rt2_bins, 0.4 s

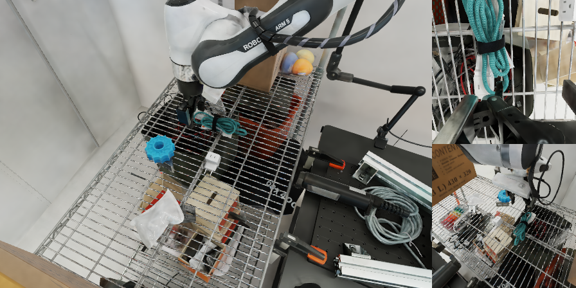R 702 -72 95, -1 -1 -100, -2 100 -1, 70. Camera 411 381 682, 26 -53 -80, -90 -44 0

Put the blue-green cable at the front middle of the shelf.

0 118 109 122 127 129 135 53
